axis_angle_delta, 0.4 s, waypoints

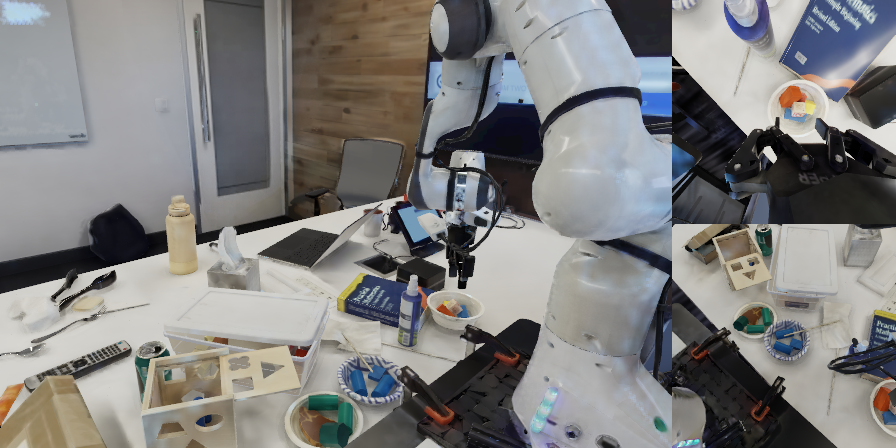R 388 -356 140, -4 -2 -100, 78 -62 -2, 65. Camera -105 556 632, 69 -65 -33, -68 -74 3

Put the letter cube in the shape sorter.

position: 0.7 -2.6 -2.0; rotation: 0.94 -0.34 -0.01 1.6; gripper: 6.5
